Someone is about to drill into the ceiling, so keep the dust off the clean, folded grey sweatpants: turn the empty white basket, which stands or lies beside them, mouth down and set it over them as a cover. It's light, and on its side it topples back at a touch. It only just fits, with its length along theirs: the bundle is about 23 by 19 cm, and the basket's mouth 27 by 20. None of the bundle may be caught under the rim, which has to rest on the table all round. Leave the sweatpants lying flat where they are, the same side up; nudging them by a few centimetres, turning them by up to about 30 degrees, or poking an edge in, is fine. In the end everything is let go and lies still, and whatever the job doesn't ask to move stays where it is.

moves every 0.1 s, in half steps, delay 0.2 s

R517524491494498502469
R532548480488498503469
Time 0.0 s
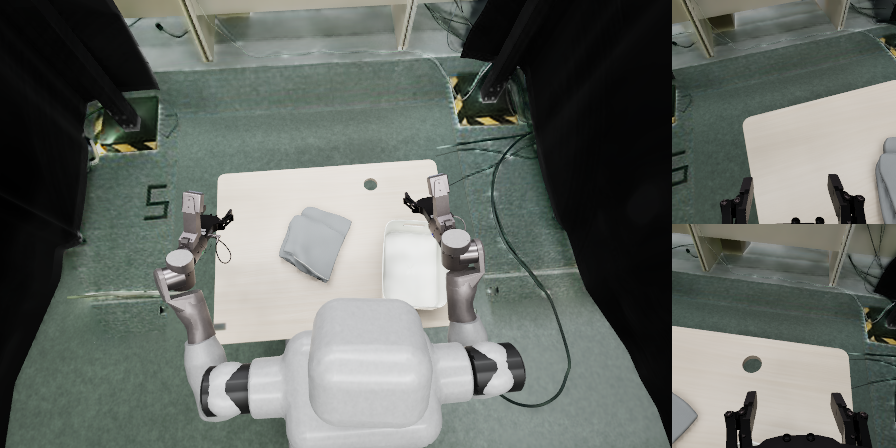C570 R559764371482554582598500522070e581761245 L413768361512558581599503484071e426759234

R544560477484498503479
R542558473482502503495
R547558470480506500500
R541556467480506500500
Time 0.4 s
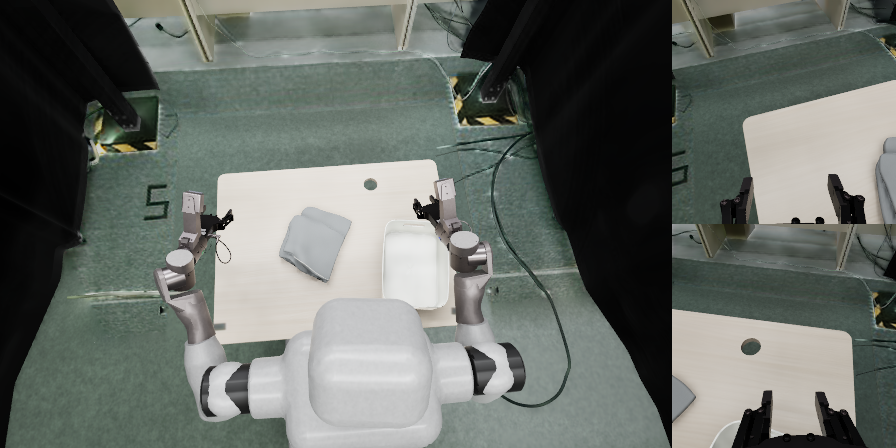C570 R565772368480560577597504523040e585760243 L413768361512558581599503484071e426759234

R541550461478508500500
R540546455476512500500
R531534462480512500500
R528528456480514500500
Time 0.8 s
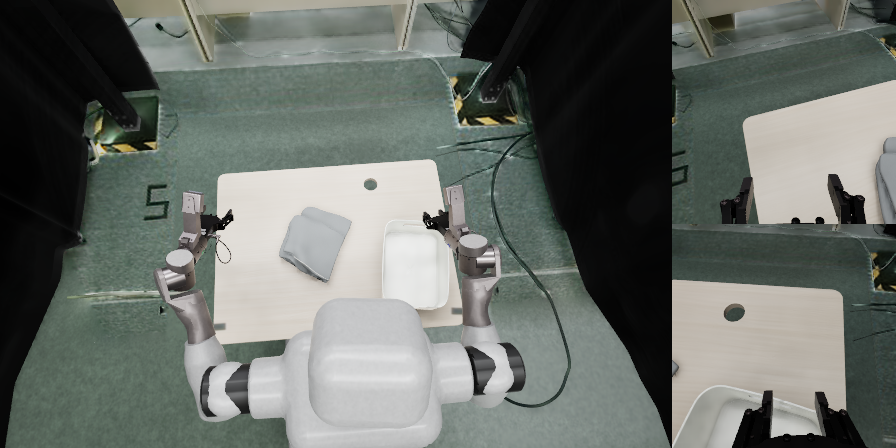C570 R573783361483572568598507517040e588759240 L413768361512558581599503484071e426759234

R534530445472514498500e625442494
R532528446474512496500e600450498
R535530433470512498500e587450493
R534528428470512498500e563458489
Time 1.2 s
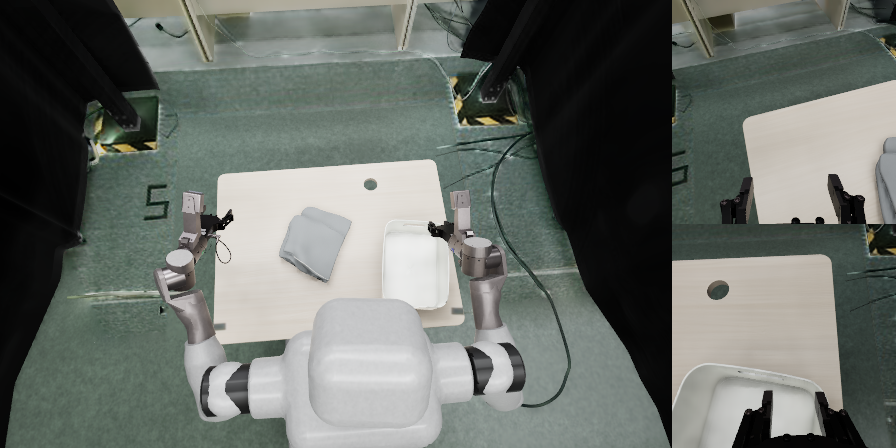C570 R577787355486578562599511508040e596756239 L413768361512558581599503484071e426759234

R529520440476510498500
R520512455484506501500
R513506465488504501500e525478488
R512506471490504499500e529474492
